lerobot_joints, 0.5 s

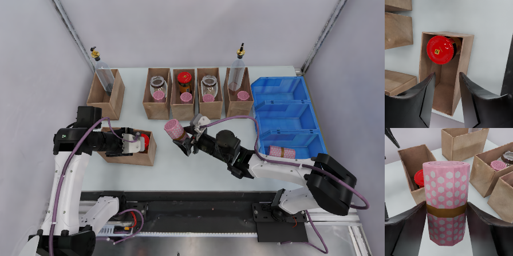R joints 58 78 38 38 -1 0, 226 68 228, 51 86 -4, 86 -51 0, 56. L joints -1 55 67 -79 32 87, 186 247 235, 34 -53 -77, -92 -3 -38, 35. Camera -170 7 951, 51 2 -86, 1 -100 -2
{"right_j1.pos": 57.7, "right_j2.pos": 78.3, "right_j3.pos": 38.5, "right_j4.pos": 38.1, "right_j5.pos": -1.2, "right_j6.pos": 0.2, "right_grip.pos": 64, "left_j1.pos": -1.0, "left_j2.pos": 54.7, "left_j3.pos": 67.4, "left_j4.pos": -79.1, "left_j5.pos": 31.6, "left_j6.pos": 87.5, "left_grip.pos": 40}

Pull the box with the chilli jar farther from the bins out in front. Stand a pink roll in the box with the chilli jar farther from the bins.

{"right_j1.pos": 57.7, "right_j2.pos": 78.3, "right_j3.pos": 38.5, "right_j4.pos": 38.0, "right_j5.pos": -1.2, "right_j6.pos": 0.2, "right_grip.pos": 50, "left_j1.pos": -17.5, "left_j2.pos": 82.8, "left_j3.pos": 103.0, "left_j4.pos": -84.0, "left_j5.pos": 29.5, "left_j6.pos": 19.4, "left_grip.pos": 91}
